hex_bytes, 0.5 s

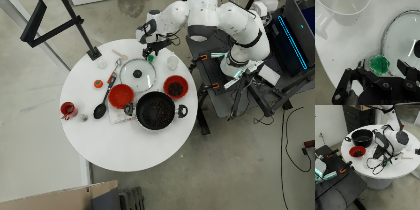R -45 1389 727, -6 93 -35, -76 -27 -59, 83. Camera 1430, 0 96 27, 100 0 0

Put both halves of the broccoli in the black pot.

80280180A7F87FE7FA0E7
